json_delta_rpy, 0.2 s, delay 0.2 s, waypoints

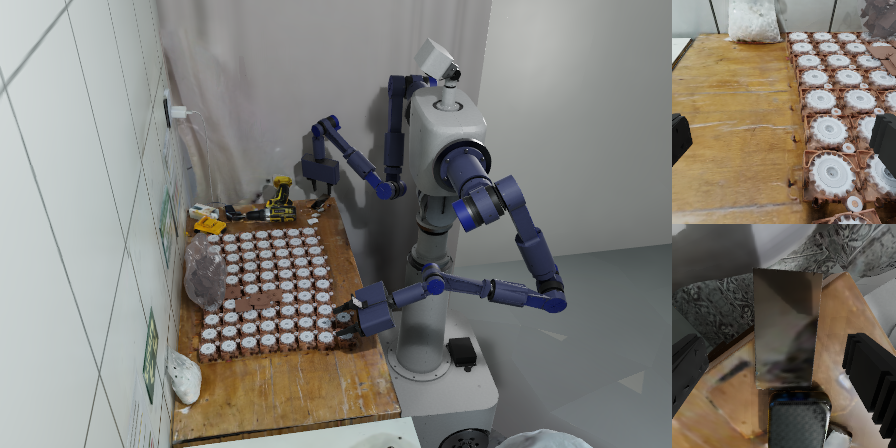R 340 -444 41, -6 -11 -99, -84 54 -1, 58. L 372 419 137, 92 -3 -39, -2 -100 1, 81. Camera 515 1619 1291, -9 -82 -56, -99 11 0

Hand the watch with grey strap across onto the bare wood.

{"right": {"position": {"x": -1.6, "y": 0.3, "z": -7.0}, "rotation": {"roll": 0.1, "pitch": 0.0, "yaw": 0.0}}, "left": {"position": {"x": -0.8, "y": -1.7, "z": -2.5}, "rotation": {"roll": -0.2, "pitch": 0.2, "yaw": 0.1}}}
